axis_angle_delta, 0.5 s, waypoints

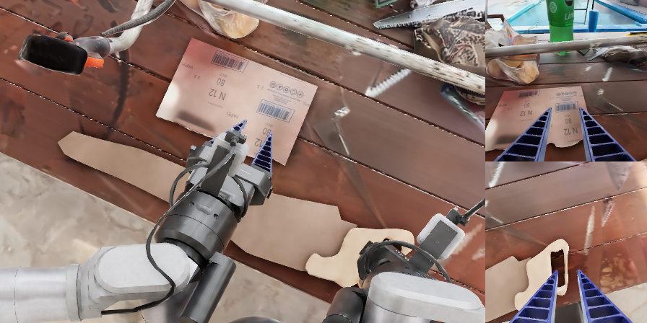R 299 -161 101, 47 -16 -87, -34 -94 -1, 29. L 418 97 103, 93 -15 -34, -16 -99 0, 40. Camera 134 25 1115, 23 7 -97, 31 -95 0

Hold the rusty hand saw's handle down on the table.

right position: 0.1 -0.1 0.1; rotation: -0.76 -0.40 0.51 0.5; gripper: 3.0
left position: -0.2 0.0 0.0; rotation: 0.07 0.24 -0.97 0.3; gripper: 4.0
